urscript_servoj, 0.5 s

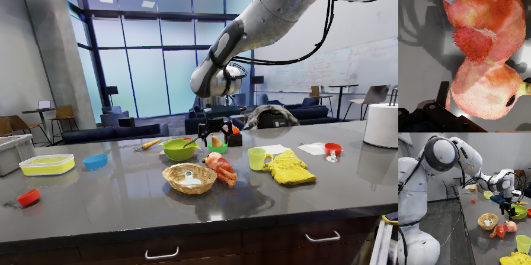R joints 13 16 -24 -111 7 127 18, 604 -100 129, 0 -1 -100, 53 85 -1, 84. Camera 107 413 387, 74 -62 -26, -66 -75 -7
servoj([0.2254, 0.2822, -0.4123, -1.9338, 0.1209, 2.2147, 0.3142])
rq_move(1)

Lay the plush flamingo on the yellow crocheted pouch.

servoj([0.1754, 0.4189, -0.3617, -1.9718, 0.2017, 2.3765, 0.2656])
